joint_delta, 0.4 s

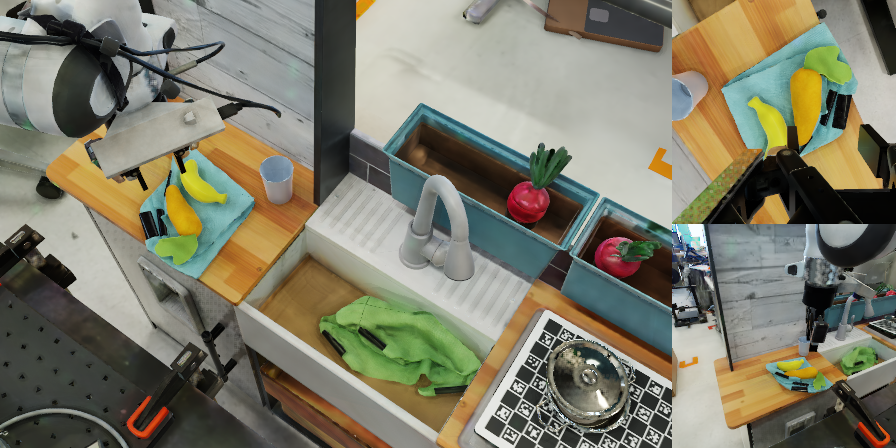R joints 0 30 9 -131 -15 163 -44, 517 96 153, 3 0 -100, -91 41 -3, 46. Camera 235 -401 876, 42 32 -85, 60 -80 0

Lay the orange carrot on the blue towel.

R491488510488514484493499
